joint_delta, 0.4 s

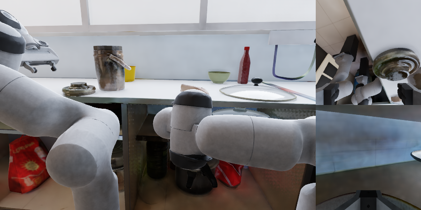R joints -95 -86 106 -100 5 176 130, 702 43 477, 91 -31 -29, -32 -95 0, 0. L joints -83 -57 89 -63 20 48 -19, 371 650 776, -20 -66 -72, 95 -30 0, 78. Camera -387 71 839, 96 11 -26, 11 -99 0

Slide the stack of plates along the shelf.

R490539540509487490478500 L500500500500500500500501
